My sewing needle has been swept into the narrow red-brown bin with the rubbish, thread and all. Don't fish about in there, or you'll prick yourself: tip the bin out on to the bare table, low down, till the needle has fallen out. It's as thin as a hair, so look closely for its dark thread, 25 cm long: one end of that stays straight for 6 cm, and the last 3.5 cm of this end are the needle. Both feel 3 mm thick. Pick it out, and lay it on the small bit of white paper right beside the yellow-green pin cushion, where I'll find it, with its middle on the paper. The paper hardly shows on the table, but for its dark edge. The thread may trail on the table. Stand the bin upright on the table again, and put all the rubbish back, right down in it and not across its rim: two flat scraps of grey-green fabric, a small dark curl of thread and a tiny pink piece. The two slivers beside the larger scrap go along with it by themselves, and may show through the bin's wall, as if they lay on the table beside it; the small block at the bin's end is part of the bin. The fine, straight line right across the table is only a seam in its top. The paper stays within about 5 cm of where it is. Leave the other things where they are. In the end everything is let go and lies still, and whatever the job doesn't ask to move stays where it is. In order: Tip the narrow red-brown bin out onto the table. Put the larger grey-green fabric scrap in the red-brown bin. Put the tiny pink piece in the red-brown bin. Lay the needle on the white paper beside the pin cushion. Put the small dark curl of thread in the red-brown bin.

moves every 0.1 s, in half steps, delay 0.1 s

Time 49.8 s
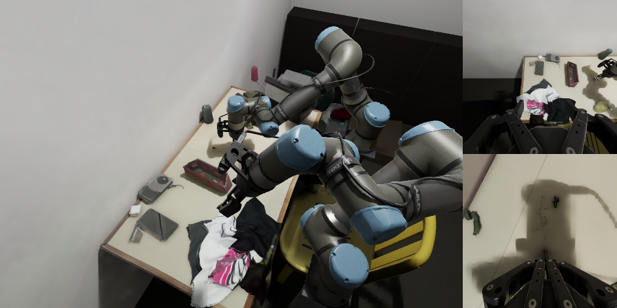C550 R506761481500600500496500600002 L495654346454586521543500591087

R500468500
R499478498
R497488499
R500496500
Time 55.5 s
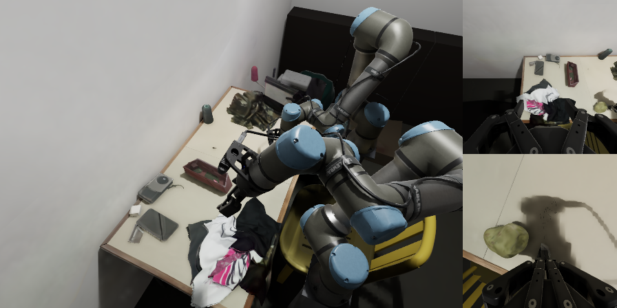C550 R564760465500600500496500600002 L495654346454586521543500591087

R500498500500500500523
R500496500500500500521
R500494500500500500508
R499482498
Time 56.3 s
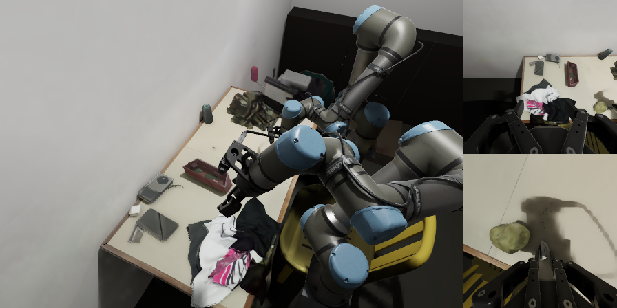C550 R564755465500600500496500600024 L495654346454586521543500591087

hold
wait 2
R499482498
R499454498
R499442498
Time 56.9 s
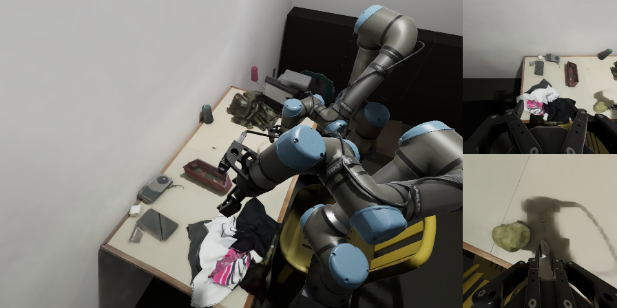C550 R564752465500600500496500600024 L495654346454586521543500591087

R499462498
R500488500
hold
hold
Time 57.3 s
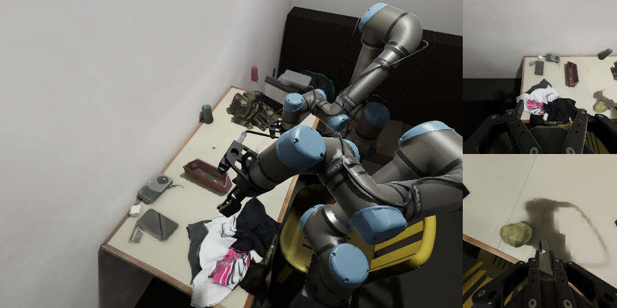C550 R564747465500600500496500600024 L495654346454586521543500591087

hold
R492498498
R466496496
R429492492500504500500
R395490492500506500500
R366492495500508500500
R341496502500508500500
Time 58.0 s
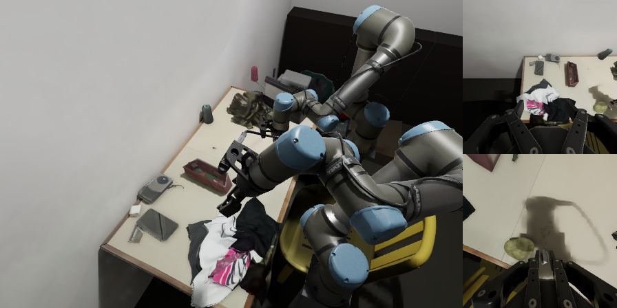C550 R547745463500600500499500600024 L495654346454586521543500591087

R325504513500510500500
R317512526502512499500
R317524540501512497500
R322534551502512499500
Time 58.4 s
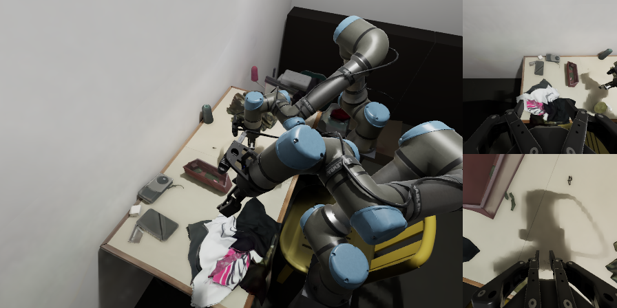C550 R519746466500600500505500600024 L495654346454586521543500591087

R336542561500512500500
R354544566500510500500
R375546568499510498500
R400542563499508498500
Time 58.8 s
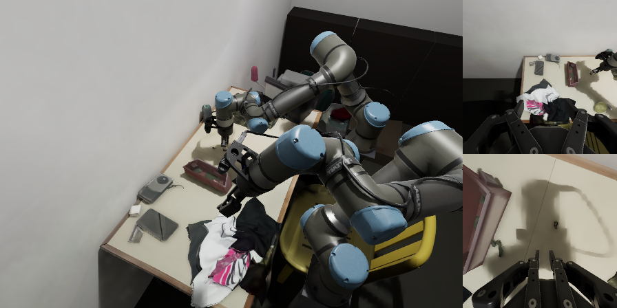C550 R487753478500600500513500599024 L495654346454586521543500591087

R428536551500506500500
R458524534
R481514515
R496506505
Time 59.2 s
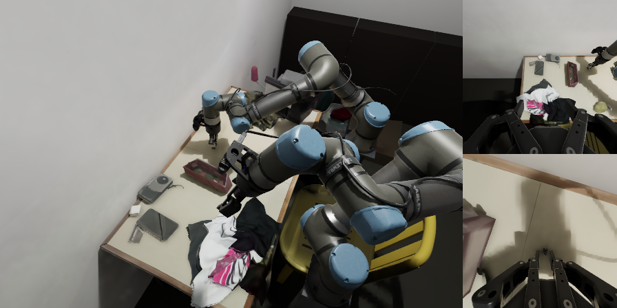C550 R477758485500600500515500599024 L495654346454586521543500591087

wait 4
R501504502
R501506502
R500508500
R498508501
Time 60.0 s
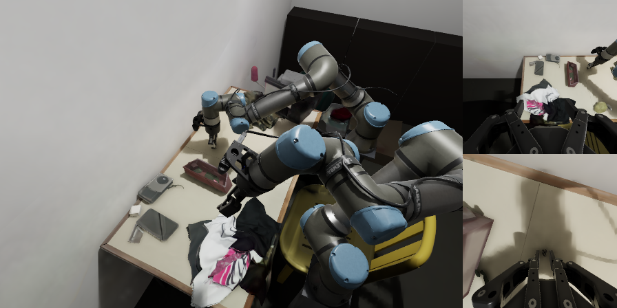C550 R477759485500600500515500599024 L495654346454586521543500591087

R498506501
R500506500
R498504501
R500506500
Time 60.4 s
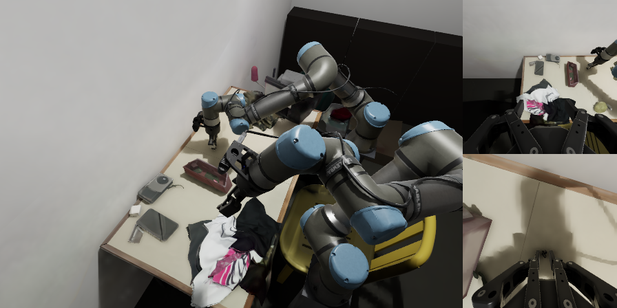C550 R477760485500600500515500599024 L495654346454586521543500591087

R500506500
R500506500
R500506500
R500504500
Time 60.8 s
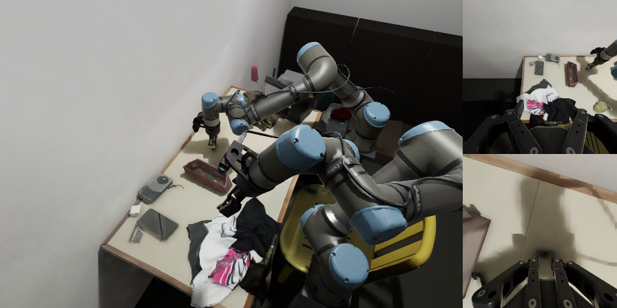C550 R477761485500600500515500599024 L495654346454586521543500591087

hold
hold
hold
R498500501500500500476
R497500499500500500476
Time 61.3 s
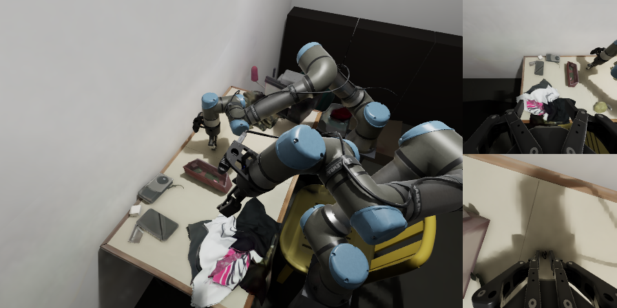C550 R477761485500600500515500599023 L495654346454586521543500591087

R498500501500500500479
R500500500500500500489
R500500500500500500489
R500500500500500500490
R500488500
R502476499
R500468500
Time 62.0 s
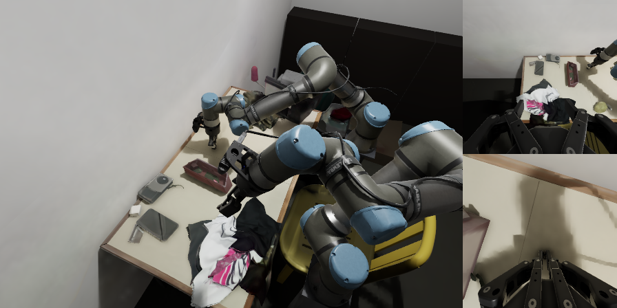C550 R477760485500600500515500599011 L495654346454586521543500591087

R499476498
R497488499
R499494498
R499496498
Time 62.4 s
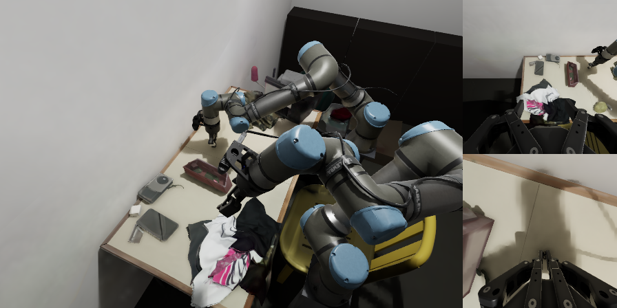C550 R477757485500600500515500599011 L495654346454586521543500591087

R499496498
R500496500
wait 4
R491490480
R471462425
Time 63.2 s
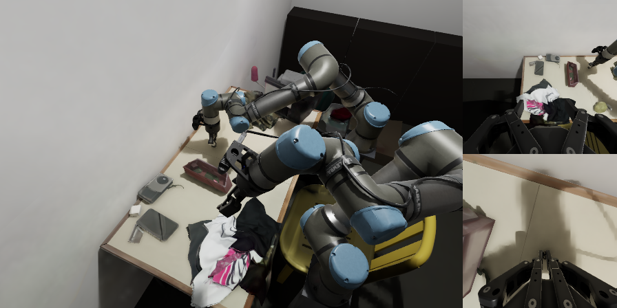C550 R477757485500600500515500599011 L495654346454586521543500591087

R451426357
R449402305
R465394289
R484404310
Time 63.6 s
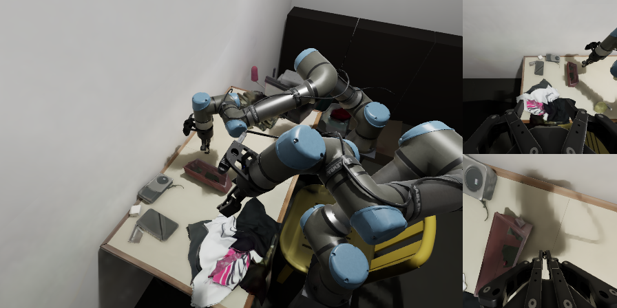C550 R469743460500600500515500599011 L495654346454586521543500591087

R499436367
R502472438
R501498484
R500504500
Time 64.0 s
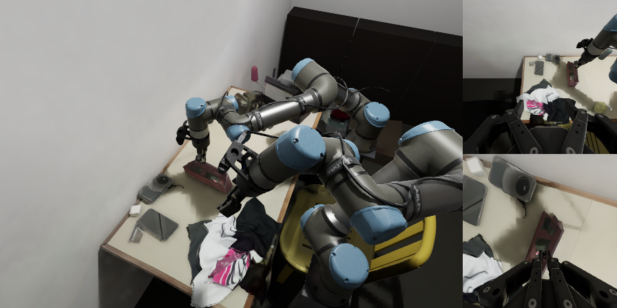C550 R468731438500600500515500599011 L495654346454586521543500591087

R500504500
R500504500
hold
hold
hold
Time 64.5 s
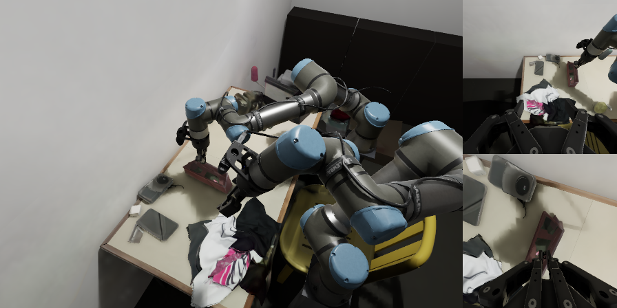C550 R468732438500600500515500599011 L495654346454586521543500591087

hold
R500512500
R500524500
R500534500
R500536500
R500524500
R500524500
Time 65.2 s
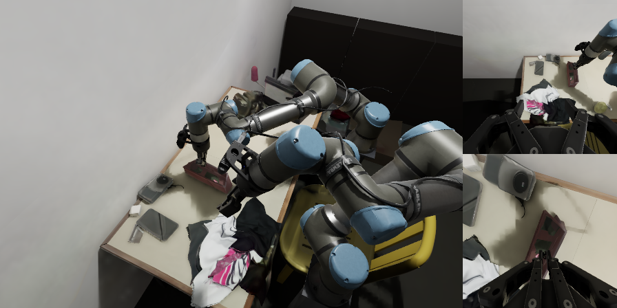C550 R468738438500600500515500599011 L495654346454586521543500591087

R500526500
R500534500
R500534500
R502534499
